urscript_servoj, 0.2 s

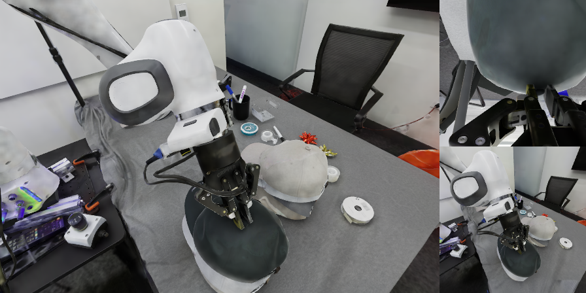R joints -10 24 -43 -119 -21 160 61, 404 -555 246, -3 -53 -85, 100 -3 -1, 17. Camera 265 -715 617, 40 63 -67, 81 -58 -6
servoj([-0.1739, 0.4152, -0.7447, -2.0706, -0.3663, 2.7883, 1.0722])
rq_move(207)

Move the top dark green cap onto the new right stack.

servoj([-0.1111, 0.2798, -0.7624, -1.9927, -0.4076, 2.6101, 1.0068])
rq_move(255)
